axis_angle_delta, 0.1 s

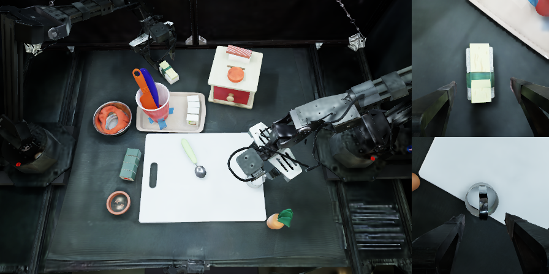R -81 -175 124, -13 22 -97, 85 53 0, 43. L 317 105 60, -43 -31 -84, -61 79 2, 60. Camera -309 -28 843, 40 -1 -91, -2 -100 0

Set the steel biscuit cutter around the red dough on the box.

right position: -0.1 -0.2 -1.4; rotation: -0.81 -0.26 0.53 1.1; gripper: 4.2
left position: -0.3 -0.3 0.5; rotation: -0.94 -0.20 -0.27 1.3
